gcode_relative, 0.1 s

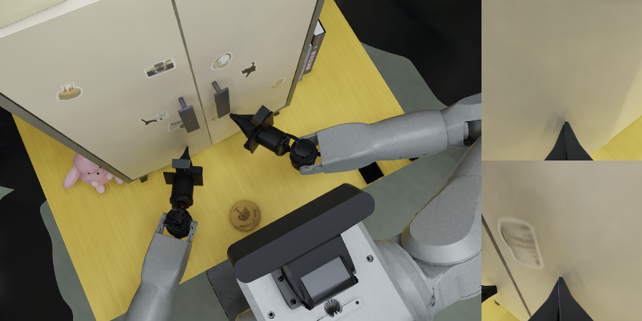R 468 -81 332, 87 46 -18, 45 -89 -10, 0. L 472 67 242, 82 -50 -27, -52 -85 -3, 0. Camera 159 69 1351, 19 -11 -98, -48 -88 0

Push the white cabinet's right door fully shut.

T1 G91 G1 X-0.4 Y-0.1 Z0.0 A0.1 B0.0 C0.0 S0.0
T2 G91 G1 X-0.7 Y-0.3 Z0.1
